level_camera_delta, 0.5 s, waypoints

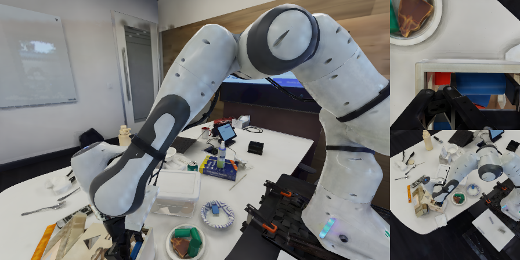R -160 498 322, 27 96 -4, -12 0 -99, 60. Camera 621, 1 32 95, 100 -3 0

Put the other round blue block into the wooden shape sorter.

R495506502500500502460
